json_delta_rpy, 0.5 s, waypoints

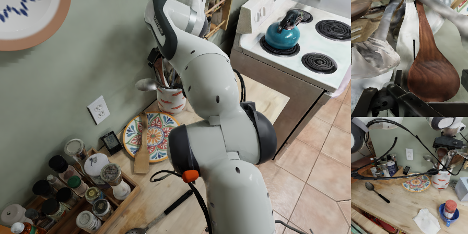R 691 -441 263, 38 19 -90, -15 98 15, 83. Camera 149 54 866, 39 -44 -81, -75 -66 0

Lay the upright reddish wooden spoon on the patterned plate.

{"arm": {"position": {"x": -0.4, "y": -0.3, "z": 0.2}, "rotation": {"roll": -0.1, "pitch": 0.1, "yaw": 0.3}, "grip": 0.34}}
